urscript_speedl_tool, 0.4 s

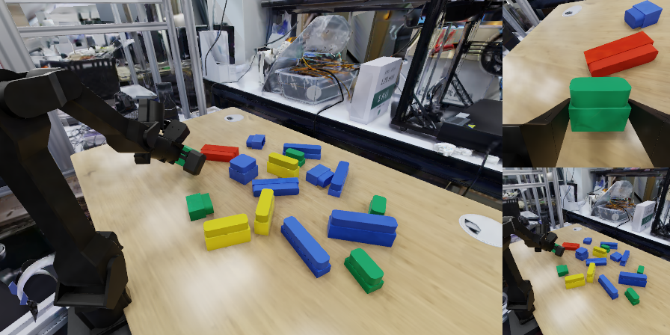R -215 357 616, 20 62 76, 88 24 -42, 60. Camera 414, -2 55 84, 100 4 0

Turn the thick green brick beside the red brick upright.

speedl(in_tool([-0.029, -0.040, 0.001, 0.15, 0.80, -0.53]), a=5)
rq_move(94)
